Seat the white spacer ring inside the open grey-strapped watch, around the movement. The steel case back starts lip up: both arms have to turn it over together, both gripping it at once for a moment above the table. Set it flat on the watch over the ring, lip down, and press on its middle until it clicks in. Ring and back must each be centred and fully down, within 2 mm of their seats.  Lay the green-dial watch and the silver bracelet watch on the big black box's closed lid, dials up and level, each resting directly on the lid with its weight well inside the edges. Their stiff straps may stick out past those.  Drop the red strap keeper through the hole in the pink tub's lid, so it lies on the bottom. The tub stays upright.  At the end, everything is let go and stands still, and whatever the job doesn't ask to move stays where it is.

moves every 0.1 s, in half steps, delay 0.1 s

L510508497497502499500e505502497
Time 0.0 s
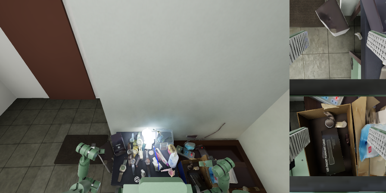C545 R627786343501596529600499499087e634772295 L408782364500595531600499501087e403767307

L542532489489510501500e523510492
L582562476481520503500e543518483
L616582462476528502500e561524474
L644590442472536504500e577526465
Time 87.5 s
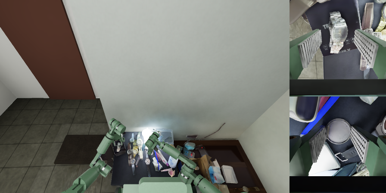C545 R522820380496600503443500418040e578732324 L447790385500600500599500510054e422746330

R500500500500500500495
R500500500500500500509
hold
hold
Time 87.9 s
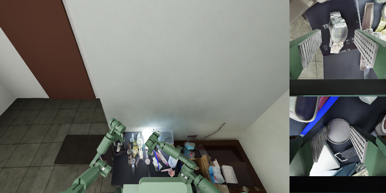C545 R522820380496600503443500418039e578732324 L447790385500600500599500510054e422746330

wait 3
R500496500
R500492500
R500488500
R500484500
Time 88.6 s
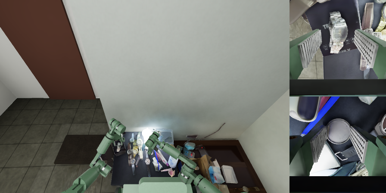C545 R522819380496600503443500418039e578732324 L447790385500600500599500510054e422746330

R500480500
R498476501
R498474501
R499476498
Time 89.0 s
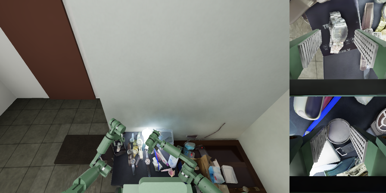C545 R522814381496600503443500418039e579731325 L447790385500600500599500510054e422746330

R497476499
R497474499
R496474497
R494476497
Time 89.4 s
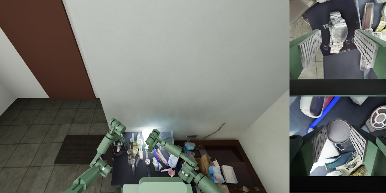C545 R522809380496600503443500418039e579729326 L447790385500600500599500510054e422746330

R491478496
R490478494
R495486496
R497496499
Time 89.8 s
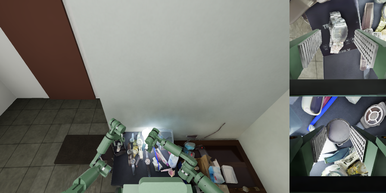C545 R520804379496600503443500418039e579728327 L447790385500600500599500510054e422746330

hold
hold
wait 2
R497502495498498501500e500500500
R487506484494494506500e504506500
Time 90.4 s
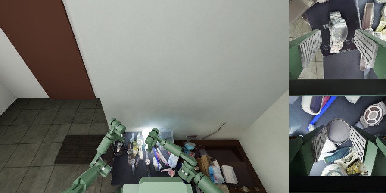C545 R520804379496600503444500417039e579728327 L447790385500600500599500510054e422746330

R476508472489488513500e510512501
R466508459485480522500e517520502
R456504449482476530500e523528501
R449496444481474536500e523528501
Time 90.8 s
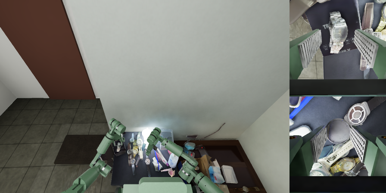C545 R513805372483598492455485412039e581731327 L447790385500600500599500510054e422746330

R444486444482472542500e525528500
R442472447483472548500e529532498
R443458454488472552500e529534495
R448442462492474557500e532538492
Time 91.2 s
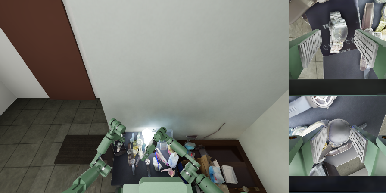C545 R501800360455585473485463408039e588738327 L447790385500600500599500510054e422746330

R458430473497478561500e535542490
R467420486502484563500e538544486
R479414500506490561500e535540485
R493412513511494558500e531536485
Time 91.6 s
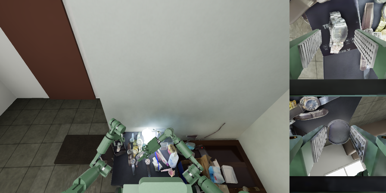C545 R492784355426557464518464408039e595747324 L447790385500600500599500510054e422746330

R505412522514498556500e530534484
R515420528515502549500e527530483
R522426531517506543500e525526484
R525436530516506537500e522522486
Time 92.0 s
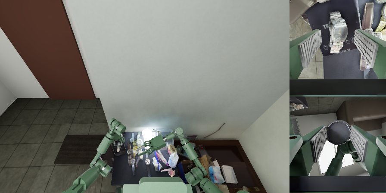C545 R493765360409527468529485405039e601754321 L447790385500600500599500510054e422746330

R525450525513506527500e517516489
R519466519509506520500e512514489
R513482511506504511500e508508493
R506494503e504502498
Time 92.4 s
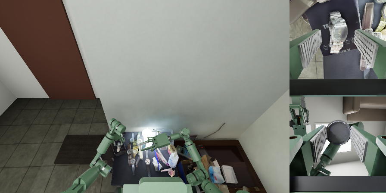C545 R498755365404511473527500404039e605757318 L447790385500600500599500510054e422746330

hold
hold
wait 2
L511498494499502494500e500504496
L539492483497504474500e499516489
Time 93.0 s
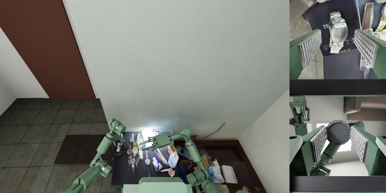C545 R498754365404511474526500403039e605758318 L448790385501600500600499510054e422746330

L567478473499506453500e497528479
L576458468504506441500e497538470
L570438466509506436500e499540464
L556424469514506438500e500538462
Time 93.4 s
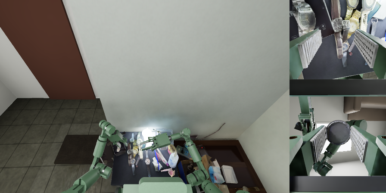C545 R498754365404511474526500403039e605758318 L462783379538593501592462505054e422752325

L531426474517504447500e500534466
L514438479516500462500e500526470
L505462488511500478500e502514483
L500486496504500491500e501506493
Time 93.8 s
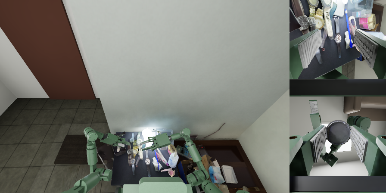C545 R498754365404511474526500403039e605758318 L469768374568573509574432496054e422758318

hold
hold
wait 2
L515502494499502494500e507506492
L555502475499508473500e524526464
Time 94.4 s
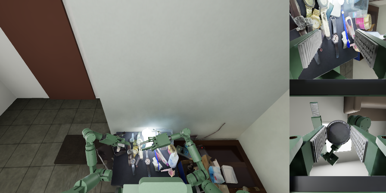C545 R498754365404511474526500403039e605758318 L469767373570571509571430496054e423760316

L591494455499510448500e544546430
L600480445498504430500e558554402
L585464451497494420500e567552381
L550458471497482424500e566536380
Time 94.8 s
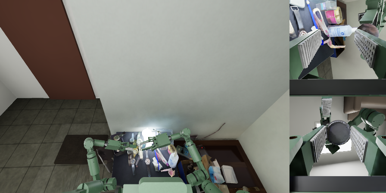C545 R498754365404511474526500403039e605758318 L488763365594534507535407493054e432768300

L516462487497472436500e561522387
L492472498496472450500e551508409
L487488500496482472500e529502445
L493498499497492490500e511500478
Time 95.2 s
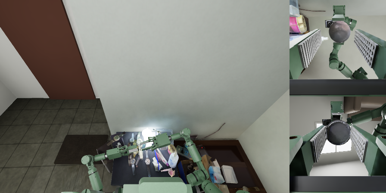C545 R498754365404511474526500403039e605758318 L491755363597492524492400497054e444773279

hold
hold
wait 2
L521498505e504500495
L557492512e511500487
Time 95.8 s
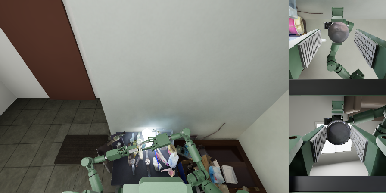C545 R498754365404511474526500403039e605758318 L491755363596490527490401497054e446773277

L562492509e513498486
L529496503e508498493
L506500499
hold
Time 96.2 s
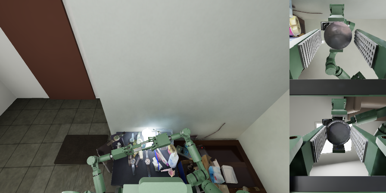C545 R498754365404511474526500403039e605758318 L500754364596489527490401497054e447773275

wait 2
L500500500500500500495
L500500500500500500495
L500500500500500500495
L500500500500500500495
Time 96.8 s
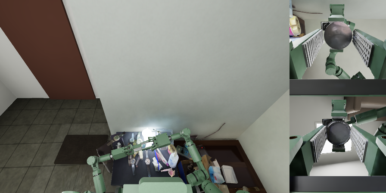C545 R498754365404511474526500403039e605758318 L500754364596489527490401497048e447773275

L500500500500500500495
L500500500500500500495
L500500500500500500495
L500500500500500500495
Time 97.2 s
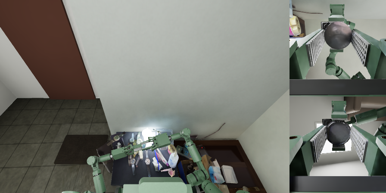C545 R498754365404511474526500403039e605758318 L500754364596490527490401497043e448773275

L500500500500500500495
L500500500500500500509
hold
hold
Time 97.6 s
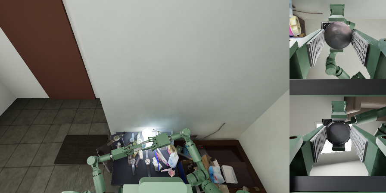C545 R498754365404511474526500403039e605758318 L500754364596490527490401497043e448773275

hold
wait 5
R500500500500500500519
R500500500500500500519
R500500500500500500514
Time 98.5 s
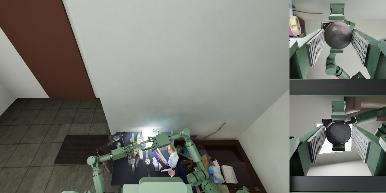C545 R498754365404511474526500403049e605758318 L500754364596490527490401497043e448773275

hold
hold
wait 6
R544492517e523492513
R642468548497500499500e575478537
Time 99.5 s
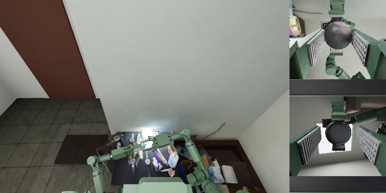C545 R500754365404511474526500404056e607757319 L500754364596490527490401497043e448773275

R710442563e610464547
R674442549503502501500e592466534
R575472521e542484514
R514494504
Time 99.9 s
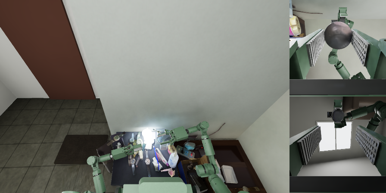C545 R533744374404511474526500404056e623752325 L500754364596490527490401497043e447773275

hold
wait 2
L510504497499504503500e497500506
L534514488491516509500e494500522
L560532476484528520500e491496541
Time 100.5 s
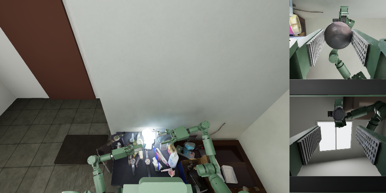C545 R534744375404511474526500404056e624751326 L502755364597492523492400499043e447773277

L576550468480534534500e488492557
L575566462477536546500e485488569
L556582460477534558500e483482578
L528594471480526568500e485476581
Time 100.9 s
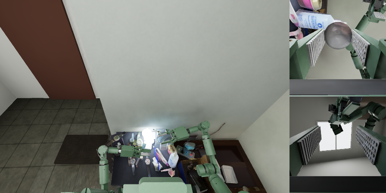C545 R534744375404511474526500404056e624751326 L517768356597523497523404515043e444771289

L498590488486516571500e487472576
L473580505492508568500e488470570
L458566518499500562500e489470559
L459544520503496548500e492478541
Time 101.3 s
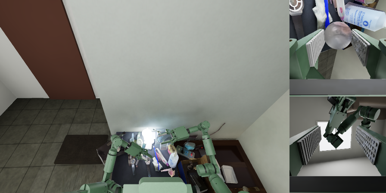C545 R534744375404511474526500404056e624751326 L515787354572568483570431520043e442765304

L472522515502496529500e496484525
L490506507500498509500e499494510
hold
hold
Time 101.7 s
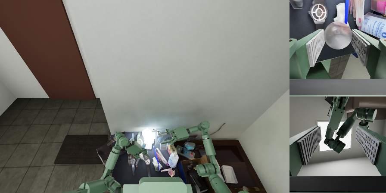C545 R534744375404511474526500404057e624751326 L511792356559579485580444521043e441762309

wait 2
L504510495498502505500e505498502
L514536483496504518500e519492501
L523560471498506533500e536486499
L524572464503508546500e549480498
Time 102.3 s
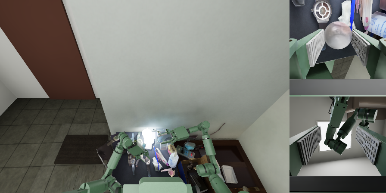C545 R534744375404511474526500404057e624751326 L512798354550585483586453520043e444761310

L516568471510508552500e554476498
L508558485519508551500e554472495
L501538502523508547500e552474495
L497518511522506536500e541476496
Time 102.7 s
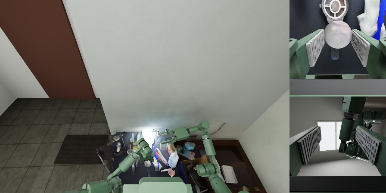C545 R534744375404511474526500404057e624751326 L514811350513599491599488512043e455756309

L500504512515502519500e523486497
L500502504507502508500e508496498
hold
hold
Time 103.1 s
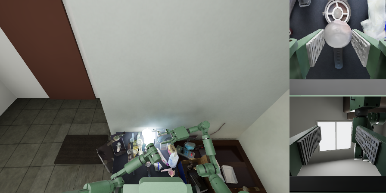C545 R534744375404511474526500404057e624751326 L514813351500600500600500509043e460752309

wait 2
L500500512
L498502522
L499500514
L499500514e485492522
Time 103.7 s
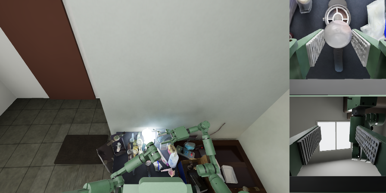C545 R534744375404511474526500404057e624751326 L514813354500600500600500509043e459751310

L497502520e481488528
L494500519
L498504513
L498508513
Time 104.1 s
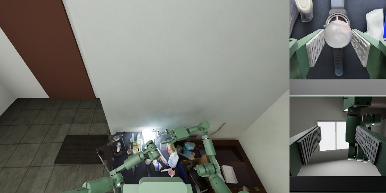C545 R534744375404511474526500404057e624751326 L514814357500600500600500509043e457749314

L498508513
L499504507e486494517
L499506503e485496515
L497510504
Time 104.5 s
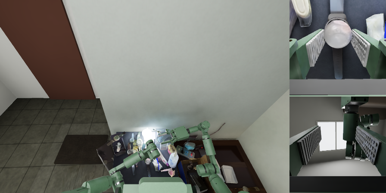C545 R534744375404511474526500404057e624751326 L514815359500600500600500509043e456748316

L501508502
L500506500
L500506500
L500504500
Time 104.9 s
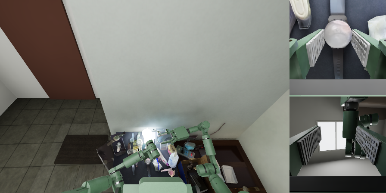C545 R534744375404511474526500404057e624751326 L514817359500600500600500509043e455748317

hold
L500502500
L500502500500500500514
L500502500500500500506
hold
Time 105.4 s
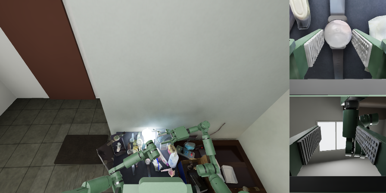C545 R534744375404511474526500404057e624751326 L514817359500600500600500509049e455748317

hold
hold
hold
hold
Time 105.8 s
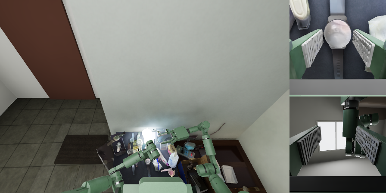C545 R534744375404511474526500404057e624751326 L513817359500600500600500509049e455748317

hold
L500496500
L500492500
L500488500e493496508
L500486500e492494511
L498484505
L501482506
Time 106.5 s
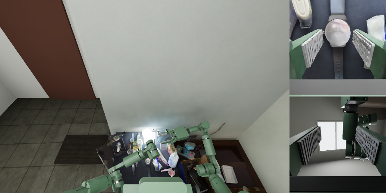C545 R534744375404511474526500404057e624751326 L513815359500600500600500509049e455747318

L501488502
hold
hold
hold
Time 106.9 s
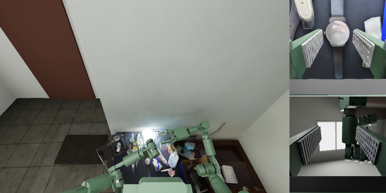C545 R534744375404511474526500404057e624751326 L513813360500600500600500509049e455746319

hold
L500500500500498500460
L500500500500498500460
L500502500500500500464
L500502500500500500484
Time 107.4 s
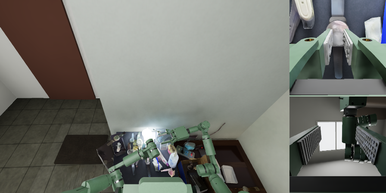C545 R534744375404511474526500404057e624751326 L513813360500600500600500510008e455746319

L500502500
hold
L500504500
L500508500
L498508501
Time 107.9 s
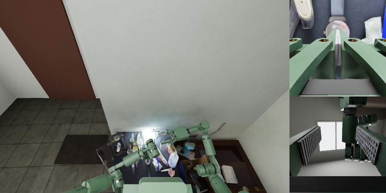C545 R534744375404511474526500404057e624751326 L514814359500600500600500510000e455747318

L498506501
L500506500
hold
L500504500
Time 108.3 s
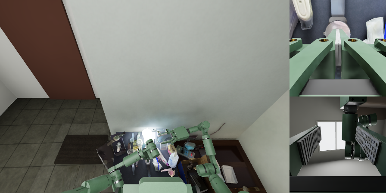C545 R534744375404511474526500404057e624751326 L513815360500600500600500510000e455747318

L501504502
L500504500
L500504500
L500504500
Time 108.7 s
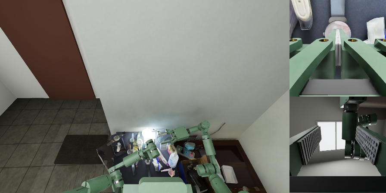C545 R534744375404511474526500404057e624751326 L513816360500600500600500510000e455747318

L500504500
hold
L500504500
L500504500
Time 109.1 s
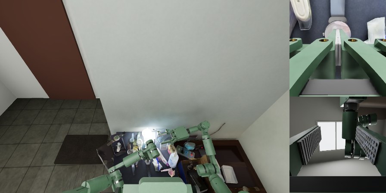C545 R534744375404511474526500404057e624751326 L514816360500600500600500510000e455747318

hold
L500502500
L500504500
hold
L500502500
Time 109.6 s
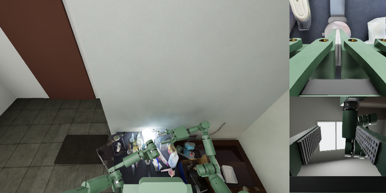C545 R534744375404511474526500404057e624751326 L514817360500600500600500510000e455747318

hold
L500504500
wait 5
L500500500
L500498500
L500494500
L500492500
L500488500
L500486500
L501482502500500500540
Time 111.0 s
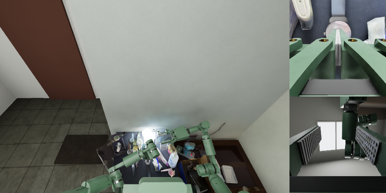C545 R534744375404511474526500404057e624751326 L513815359500600500600500509000e455747318

L501478502500500500540
L502478499502500499540
L503478496502500499530
L502480492500500500516
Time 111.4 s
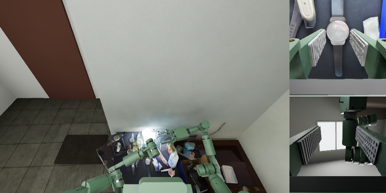C545 R534744375404511474526500404057e624751326 L513811359500600500600500509044e455746319

L501480490500500500508
L502482487
L503484485
L503484485e496498505
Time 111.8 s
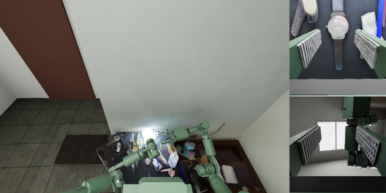C545 R534744375404511474526500404057e624751326 L513806357500600500600500509055e456746319

L501482486e495496507
L499490494
hold
hold
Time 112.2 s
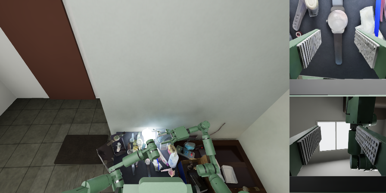C545 R534744375404511474526500404057e624751326 L514804355500600500600500509055e455746319

hold
hold
hold
hold
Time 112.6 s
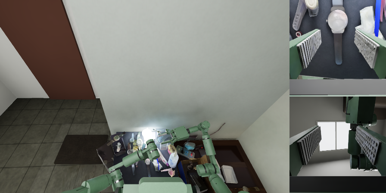C545 R534744375404511474526500404057e624751326 L514804355500600500600500509055e455746319

hold
hold
hold
hold
